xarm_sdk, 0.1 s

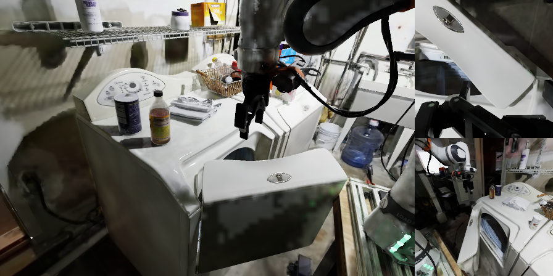R 447 103 151, -9 -9 -99, 15 98 -10, 83. Camera 355 615 427, 34 -78 -52, -90 -43 7
arm.set_servo_cartesian([446.6, 103.4, 151.2, -174.0, -4.0, 170.6])
arm.set_gripper_position(850)

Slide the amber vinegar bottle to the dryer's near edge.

arm.set_servo_cartesian([497.1, 99.4, 166.3, -174.5, -1.8, 173.5])
